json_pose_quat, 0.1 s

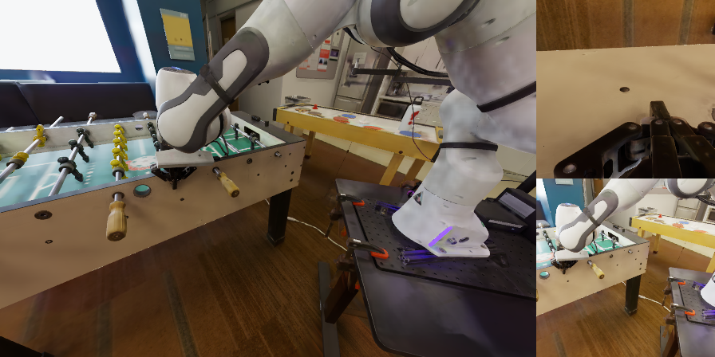R 785 19 69, 28 1 -96, 68 70 21, 0. Camera 415 423 415, 11 -83 -55, -98 -17 5
{"arm": {"position": [0.785, 0.019, 0.069], "rotation": [0.130, 0.382, 0.913, 0.058], "gripper": 0.000}}

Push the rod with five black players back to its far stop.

{"arm": {"position": [0.735, 0.048, 0.112], "rotation": [0.140, 0.384, 0.912, 0.018], "gripper": 0.040}}
